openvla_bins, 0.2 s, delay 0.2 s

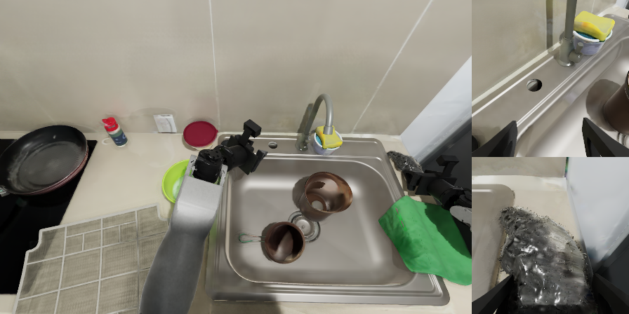R 626 56 806, 3 -42 91, 100 4 -1, 67. L 67 -25 715, 64 -22 73, 68 60 -42, 55. Base. Head 0 54. Camera 712, 1 -58 -81

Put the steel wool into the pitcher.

121 127 121 127 126 128 173 128 128 128 128 128 128 157 128 128 128 128 128
